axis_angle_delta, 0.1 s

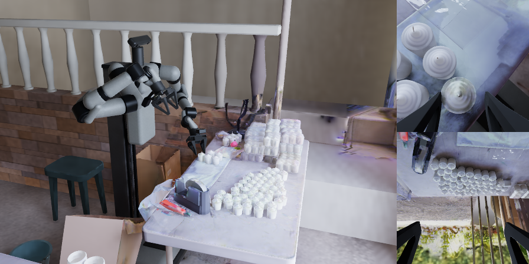R 282 -241 373, 57 1 -82, -2 100 1, 89. L 301 60 49, 45 -48 -75, -71 -70 2, 47. Camera 939 -1641 830, -33 88 -34, 93 36 0

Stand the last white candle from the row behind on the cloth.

left position: 0.0 0.6 3.5; rotation: 0.78 0.07 0.62 1.4; gripper: 4.8
